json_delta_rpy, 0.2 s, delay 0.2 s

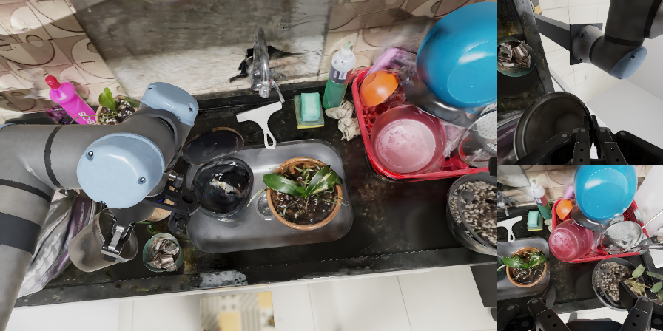R 373 -373 414, 45 -3 -89, 0 -100 3, 87. L 243 292 323, -54 48 -69, -81 -8 58, 7. Camera 154 6 895, 41 7 -91, 3 -100 -7

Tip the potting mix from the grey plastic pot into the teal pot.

{"left": {"position": {"x": 0.0, "y": -0.4, "z": -0.2}, "rotation": {"roll": -0.1, "pitch": 0.2, "yaw": 0.0}, "grip": 0.00}}
